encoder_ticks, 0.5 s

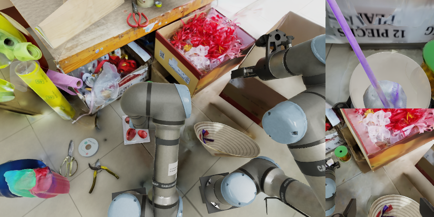R joints -72 -53 -111 -77 83 16, 376 -277 621, 50 2 -86, 0 -100 -3, 88. L joints -101 -143 -115 26 121 -33, 631 98 107, 62 40 -68, 54 -84 0, 82. Camera 18 125 1096, 47 -14 -87, -17 -98 7
1224,1445,786,1177,2988,2225,88,897,418,743,2340,3422,1667,82

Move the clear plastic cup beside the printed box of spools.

1224,1445,786,1177,2988,2225,88,967,451,633,2446,3378,1728,82
